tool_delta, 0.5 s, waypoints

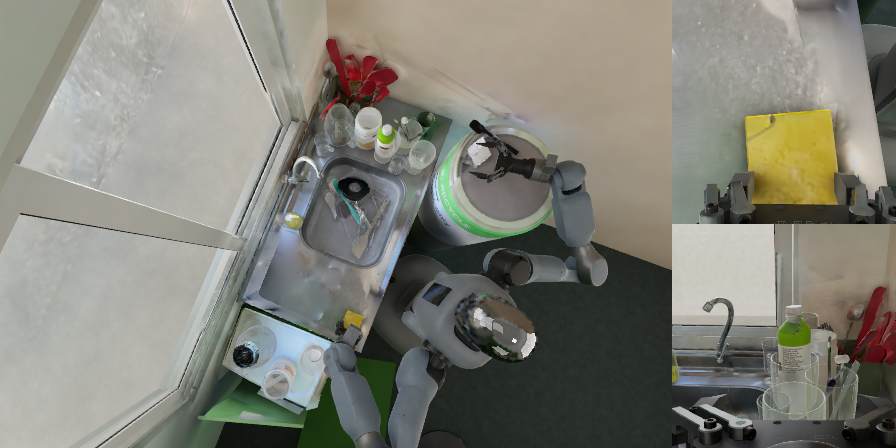R 451 1187 383, -93 24 28, 29 1 96, 103. L 36 1442 -219, 14 97 20, 87 -2 -49, 62. Camera 1454, -1 99 13, 100 1 0

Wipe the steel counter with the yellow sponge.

L501497498502500500485
